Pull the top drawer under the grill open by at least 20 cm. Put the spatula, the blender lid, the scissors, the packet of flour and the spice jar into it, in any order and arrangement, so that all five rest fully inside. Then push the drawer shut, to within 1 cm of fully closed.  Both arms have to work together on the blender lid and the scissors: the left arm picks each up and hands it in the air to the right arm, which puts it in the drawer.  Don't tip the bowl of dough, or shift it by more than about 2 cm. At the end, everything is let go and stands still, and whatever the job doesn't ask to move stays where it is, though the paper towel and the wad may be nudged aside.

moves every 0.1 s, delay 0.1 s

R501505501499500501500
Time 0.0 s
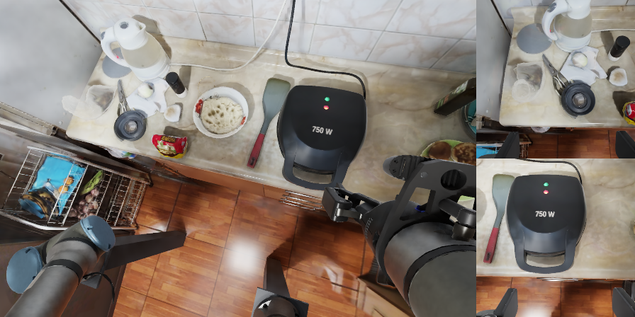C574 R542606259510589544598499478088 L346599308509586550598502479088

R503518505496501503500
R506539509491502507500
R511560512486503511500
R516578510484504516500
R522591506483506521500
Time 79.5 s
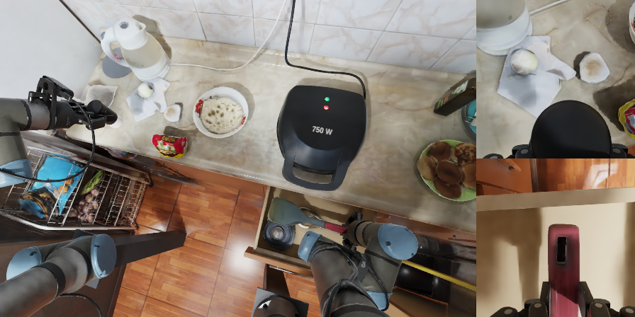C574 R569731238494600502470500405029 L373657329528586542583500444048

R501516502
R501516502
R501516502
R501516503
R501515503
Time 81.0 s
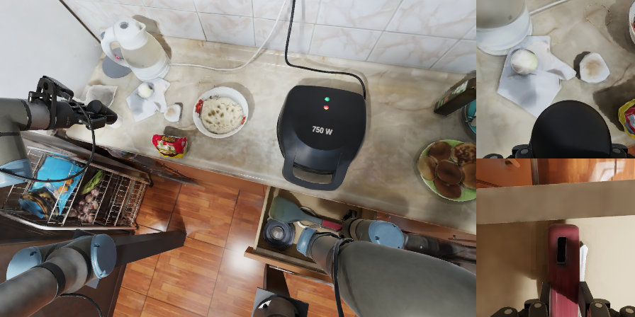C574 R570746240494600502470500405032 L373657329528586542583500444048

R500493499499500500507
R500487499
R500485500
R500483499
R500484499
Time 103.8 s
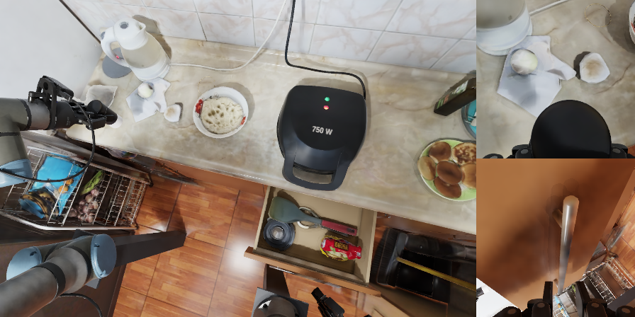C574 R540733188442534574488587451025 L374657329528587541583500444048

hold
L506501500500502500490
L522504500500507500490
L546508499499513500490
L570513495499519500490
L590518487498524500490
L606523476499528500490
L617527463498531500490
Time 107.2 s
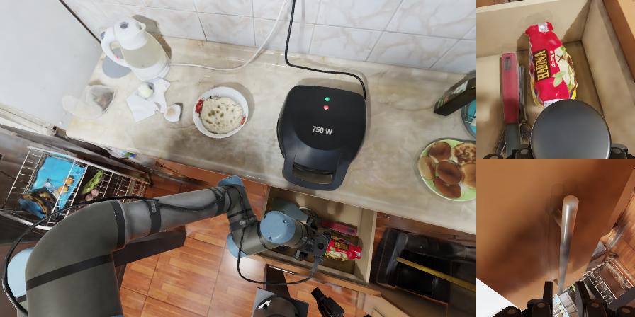C574 R540733188442534574488587451025 L541720228545587479459499409048

hold
L500504500
L500507500
L500512499
L500514499
L499516498
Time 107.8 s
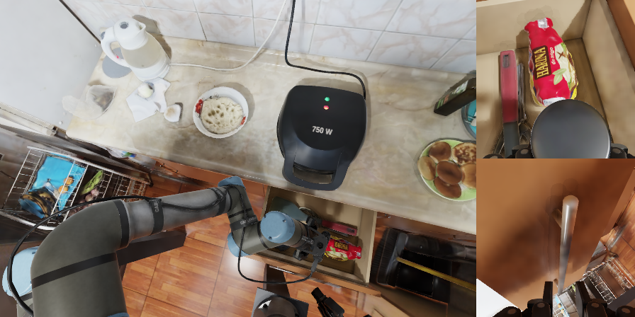C574 R540733188442534574488587451025 L541723229545587479459499409048

L499515498
L500515498
L499517497
L500516497
L500516497
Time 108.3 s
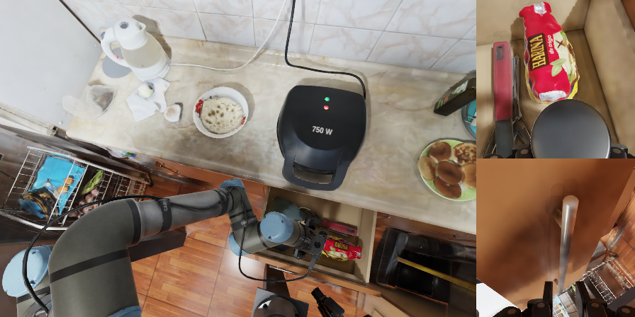C574 R540733188442534574488587451025 L541730228545587479459499409048

L500514498
L500512499
L500509499
L500508499
L500507499
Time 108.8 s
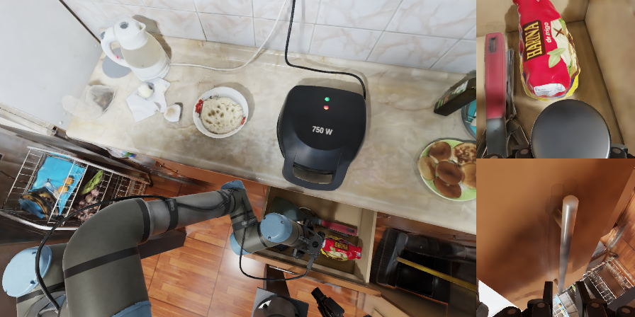C574 R540733188442534574488587451025 L540736228545587479459499409048

L500507499
L500505499
L500502499
L501500499500500499516
L501500499500500499516
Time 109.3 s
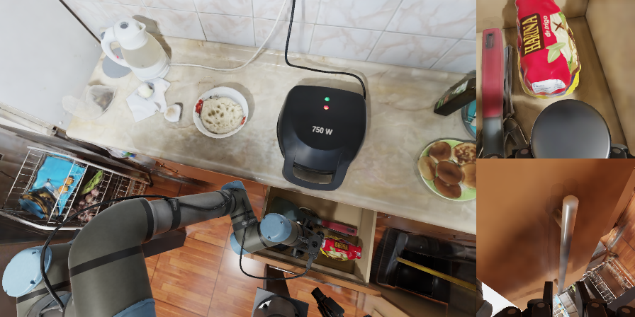C574 R540733188442534574488587451025 L540738228545587479459499409048

L500499499500500500516
L498498499500500501512
L497492500
L498485501
L497483502
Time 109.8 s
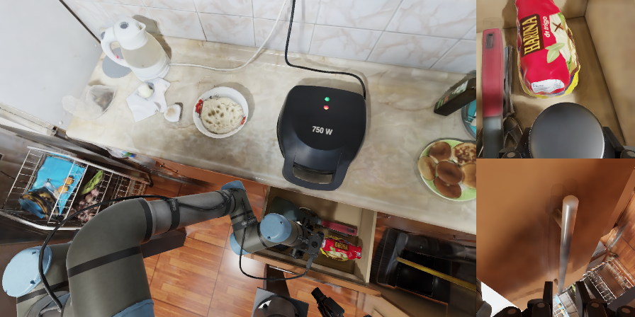C574 R540733188442534574488587451025 L540737228545587479459499409064

L497483503
L497482503
L497482502
L497482502
L497483502
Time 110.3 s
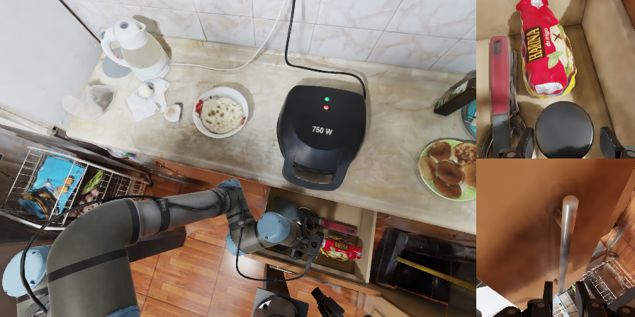C574 R540733188442534574488587451025 L538730228545587479459499409064

L497482503
L497483503
L497482503
L497483502
L497482502
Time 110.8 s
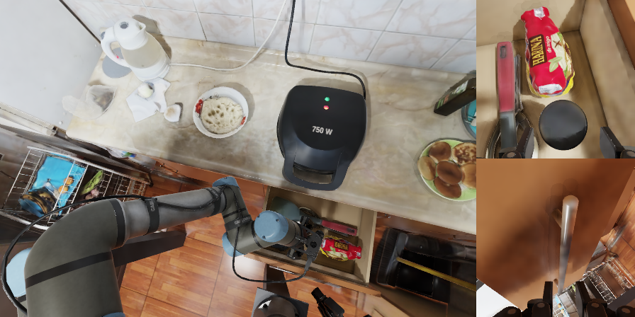C574 R540733188442534574488587451025 L537723229545587479459499409064

L497483502
L497482503
L497482503
L497482503
L497483502
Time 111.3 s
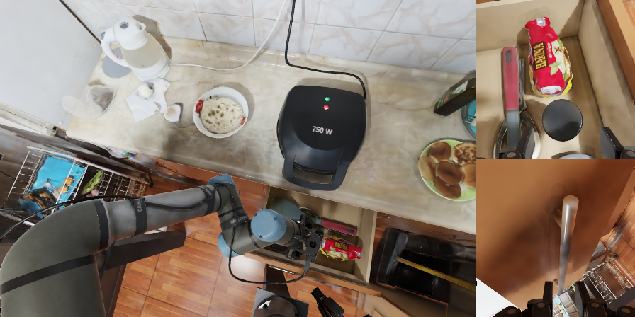C574 R540733188442534574488587451025 L535716230545587479459499409064

L497483502
L497482502
L497482503500500499523
L497483503500500499523
L497483503500500499522
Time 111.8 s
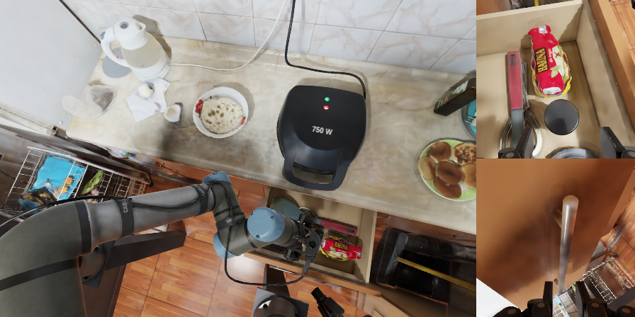C574 R540733188442534574488587451025 L533709230545587479459499409072

L497483502500500500510
L496482502
L496483502
L497485502
L498488502
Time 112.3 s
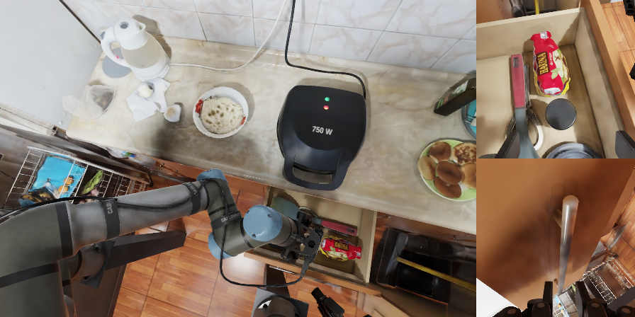C574 R540733188442534574488587451025 L532702231545587479459499409088

L499493501
L500496501
hold
L500498501
hold
L501498501
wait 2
R501502502
R502504505
R503506510
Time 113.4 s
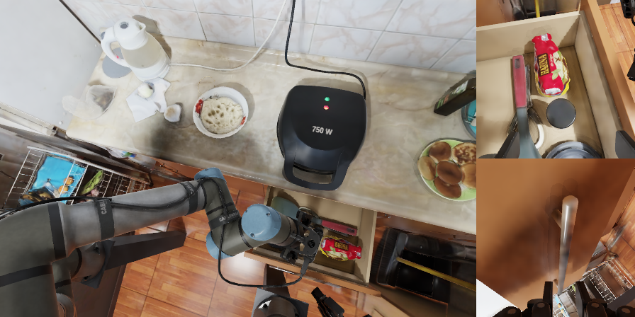C574 R540733188442534574488587451025 L531700231545587479459499409088

R503507512
R503508513
R503508513
R503507512
R503507511
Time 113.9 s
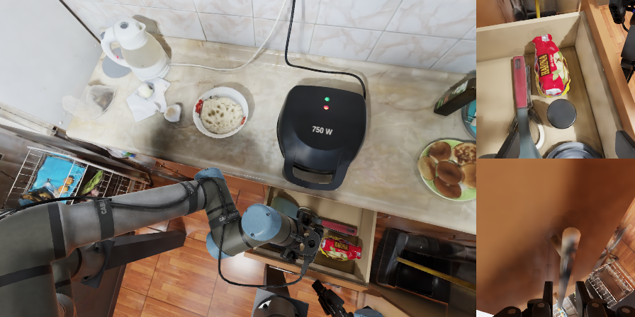C574 R541736193442534574488587451025 L531699232545587479459499409088

R503505510
R503504509
R503501509
R502501509
R503500511
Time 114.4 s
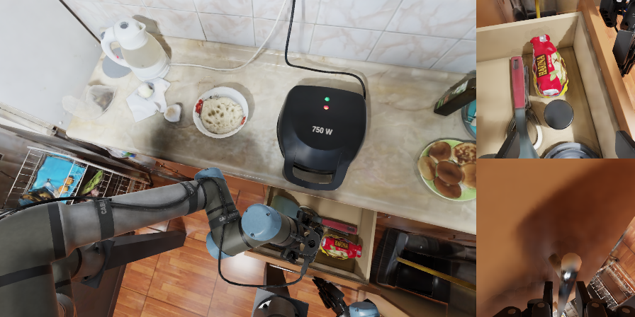C574 R543738198442534574488586451025 L531699232545587479459499409088

R503500512
R504499514
R504500515
R504500516
R504500516
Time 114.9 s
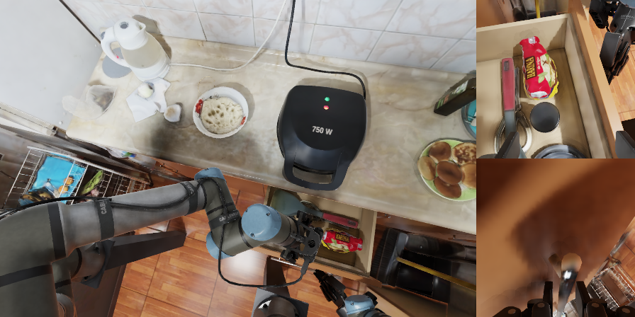C574 R544738204442534574488586451025 L531699232545587479459499409088

R504499516
R504499516
R504500516
R504500516
R504500516
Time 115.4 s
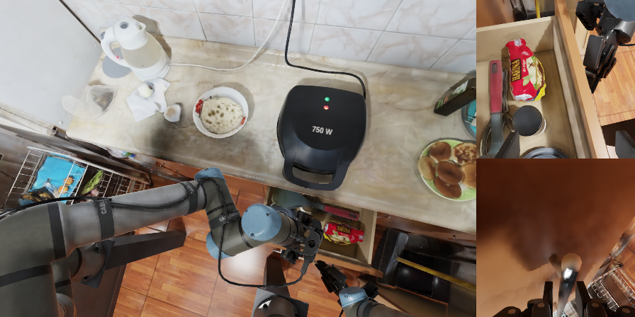C574 R546738211442534574488586451025 L531699232545587479459499409088

R504500516
R504500516
R504500516
R504499516
R504500516
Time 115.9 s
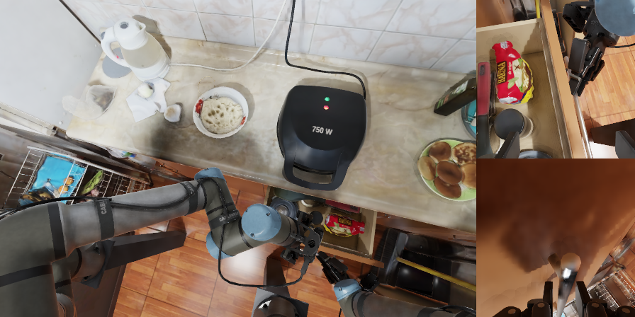C574 R547738218442534574488586451025 L531699232545587479459499409088

R504500516
R505500516
R505499516
R505500516
R504500516
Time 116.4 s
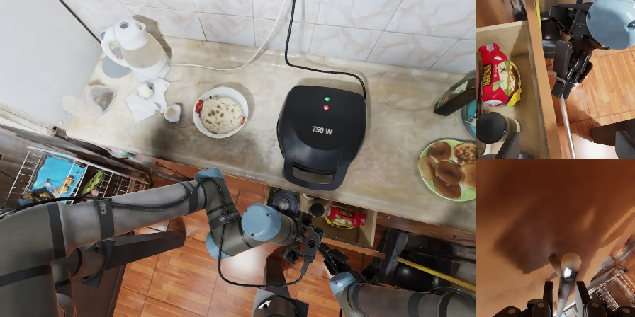C574 R549738225442534574488586451025 L531699232545587479459499409088

R504500516
R504499516
R504500516
R504500516
R504500516
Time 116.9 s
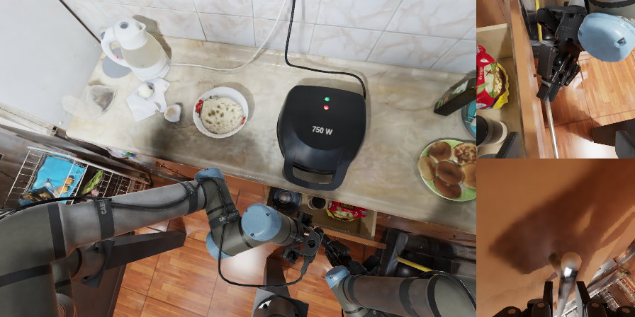C574 R551738232442534574488586451025 L531699232545587479459499409088

R505499516
R505499516
R505500516
R504500516
R504500516
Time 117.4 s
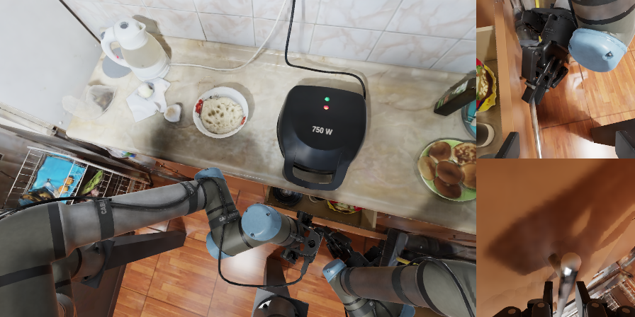C574 R553738240442534574488586451025 L531699232545587479459499409088

R504500516
R504500516
R504500516
R504499515
R504499515
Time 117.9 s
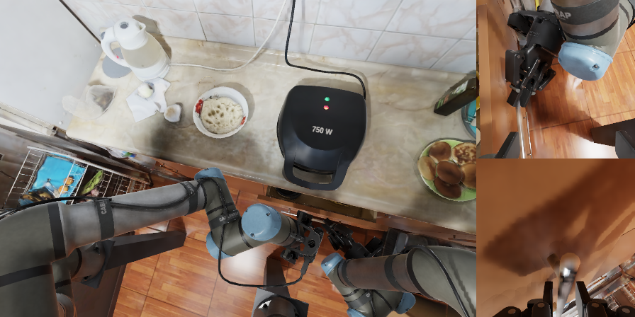C574 R555739247442534574488586451025 L531699232545587479459499409088

R504499516
R504500516
R504500516
R504500516
R504500516
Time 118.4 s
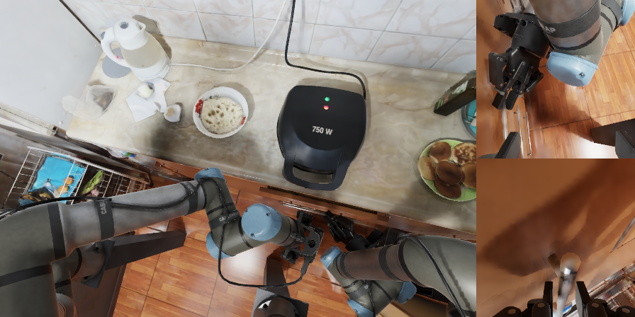C574 R556738254442534574488586451025 L531699232545587479459499409088

R504500516
R503500514
R503500513
R503500511
R503500510
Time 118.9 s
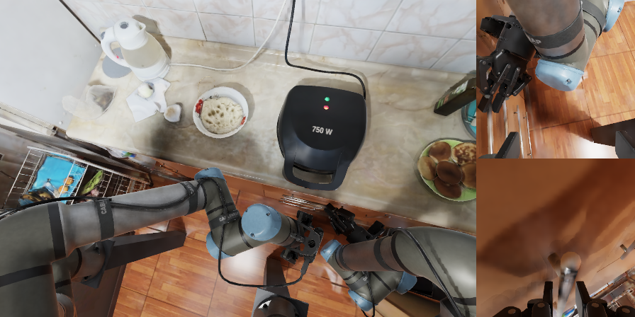C574 R558738261442534574488586451025 L531699232545587479459499409088

R503500509
R502500509
R502500508
R502500506
R502500505
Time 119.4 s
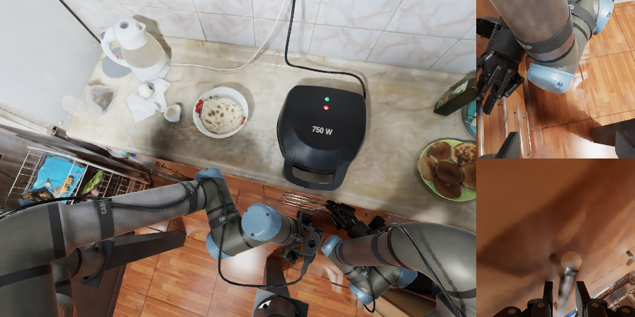C574 R559738265442534574488586451025 L531699232545587479459499409088

R501501505
R501500504
R501500502
R500499498
R500497496
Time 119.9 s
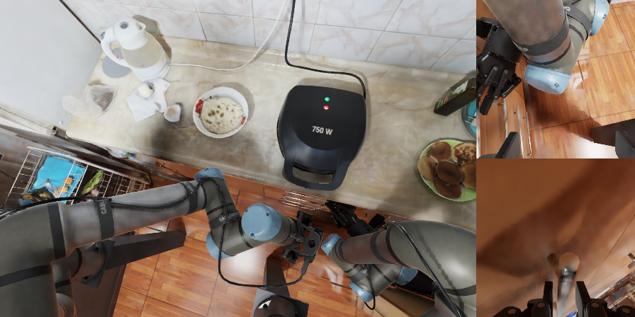C574 R559739266442534574488586451025 L531699232545587479459499409088

R498494492
R498492489
R497490488
R498489488
R498488489
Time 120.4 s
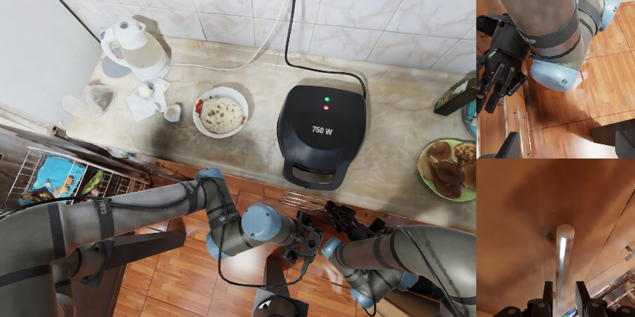C574 R558736262442534574488586451025 L531699232545587479459499409088

R498488489
R498487489
R498487489
R498487489501501500535
R498487490501501500535
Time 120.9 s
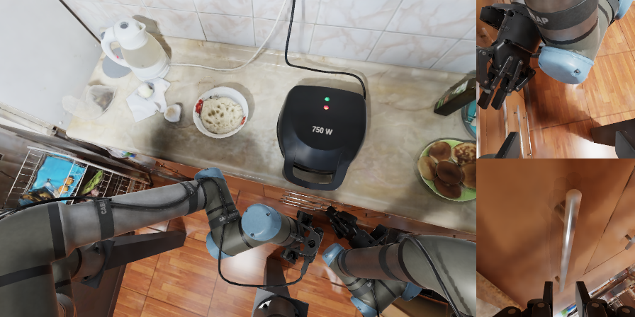C574 R557731257442534574488586451025 L531699232545587479459499409088

R498487490500500500533
R499487490500500500521
R499489491500500500508
R499491493
R500494497
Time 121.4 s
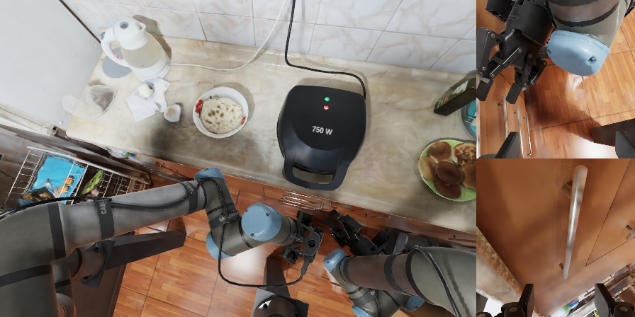C574 R556726252442533574487586451060 L531699232545587479459499409088

R500497499
hold
hold
hold
hold
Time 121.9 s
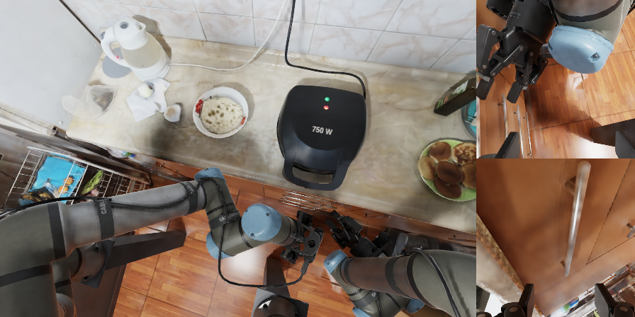C574 R556725252442533574487586451060 L531699232545587479459499409088

hold
hold
hold
hold
hold
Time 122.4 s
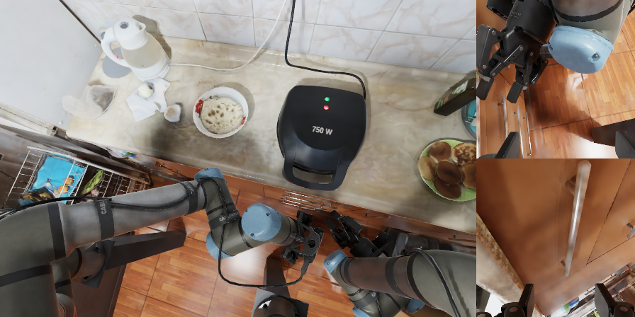C574 R556725252442533574487586451060 L531699232545587479459499409088

hold
hold
hold
hold
hold
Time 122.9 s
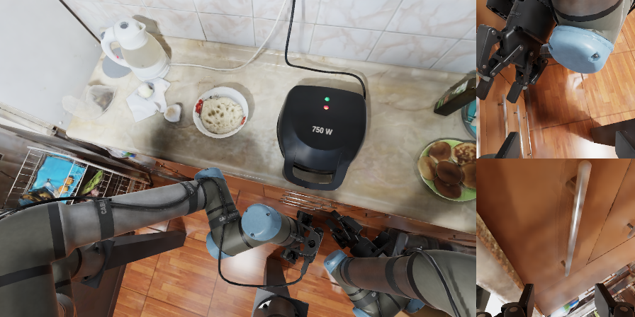C574 R556725252442533574487586451060 L531699232545587479459499409088

done
